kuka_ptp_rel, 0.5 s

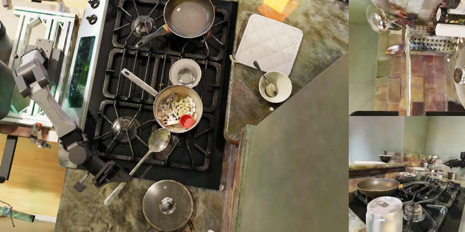R joints -50 124 83 36 -20 84, 466 -406 194, 86 -50 -7, -10 -3 -99, 1. Camera 627 -425 1582, -3 18 -98, 99 15 0

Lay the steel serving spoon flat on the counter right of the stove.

PTP_REL {A1 -4.50, A2 1.61, A3 0.12, A4 -3.08, A5 1.50, A6 -0.18}
GRIP(0.0)
